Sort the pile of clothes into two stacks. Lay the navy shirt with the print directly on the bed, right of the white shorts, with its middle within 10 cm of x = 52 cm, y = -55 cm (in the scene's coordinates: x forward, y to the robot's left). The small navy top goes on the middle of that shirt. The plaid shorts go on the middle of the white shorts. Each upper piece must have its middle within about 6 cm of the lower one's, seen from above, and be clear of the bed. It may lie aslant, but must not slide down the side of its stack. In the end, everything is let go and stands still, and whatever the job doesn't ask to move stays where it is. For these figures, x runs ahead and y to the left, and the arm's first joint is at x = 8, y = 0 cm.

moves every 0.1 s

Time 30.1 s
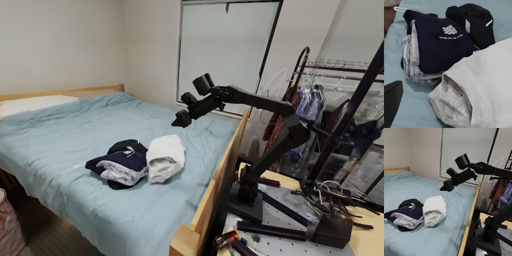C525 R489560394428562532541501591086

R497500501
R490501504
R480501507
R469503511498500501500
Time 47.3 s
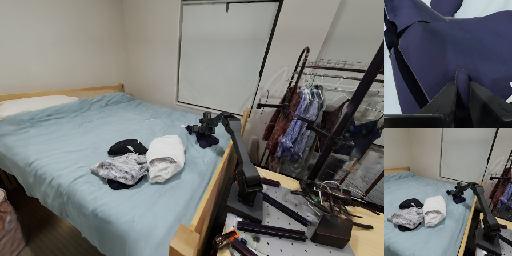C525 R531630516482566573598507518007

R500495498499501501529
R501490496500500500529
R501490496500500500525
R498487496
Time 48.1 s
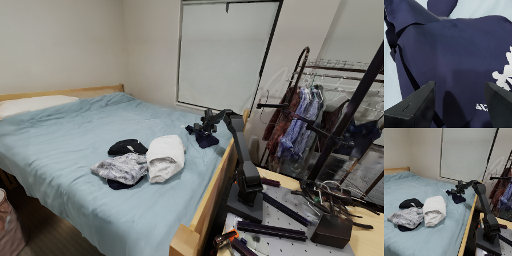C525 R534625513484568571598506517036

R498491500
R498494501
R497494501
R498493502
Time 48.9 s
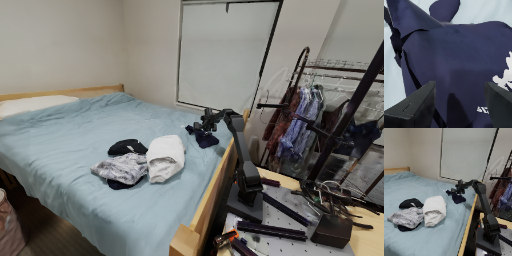C525 R533623513483567572598506517036

hold
R500496500
R500489499499500499500
R501477496498499498500
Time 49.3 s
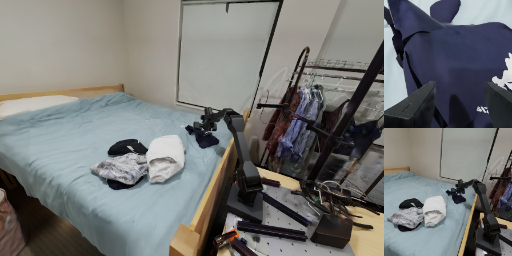C525 R533622513483568571598506517036

R503466492496498497500
R504458487495498497500
R505453483495498496500
R506450478495498496500
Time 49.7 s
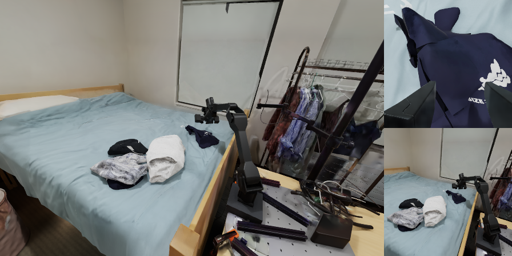C525 R534603507484574566598503520036

R507449473494498496500
R508452469494497496500
R508457469495497496500
R508464472496498497500
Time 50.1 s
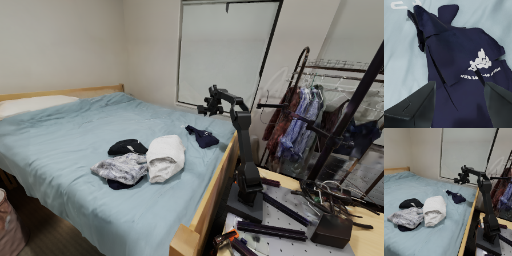C525 R537584496486579560597500523036

R506474477497499498500
R504484485
R501493494
hold
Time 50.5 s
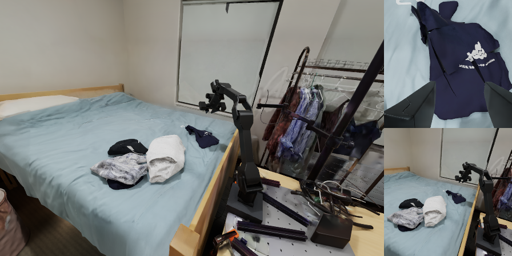C525 R538578491486580558597499524036

hold
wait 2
R491503499499498500500
R466511497498491501500
R430521491498483502500
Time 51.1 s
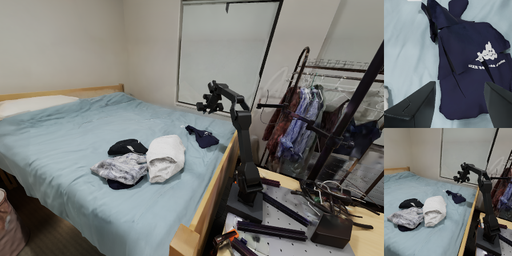C525 R530581490482581556595500531036

R399530480498475503500
R375539463497469504500
R364545443496466504500
R362548422495464504500
